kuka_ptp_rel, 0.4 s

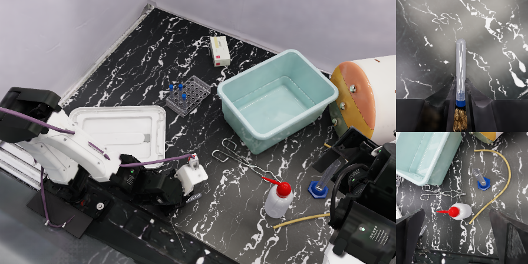R joints -3 51 75 -57 -12 16, 237 -270 330, 84 16 -53, -2 -95 -31, 89. L joints -75 80 28 -2 -27 -32, 124 42 18, 57 -41 -72, -57 -82 1, 11. Camera -191 -185 975, 46 27 -85, 50 -87 0

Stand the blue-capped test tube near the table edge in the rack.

L: PTP_REL {A1 14.14, A2 -2.44, A3 7.53, A4 -9.96, A5 13.49, A6 -0.03}
L: GRIP(0.0)
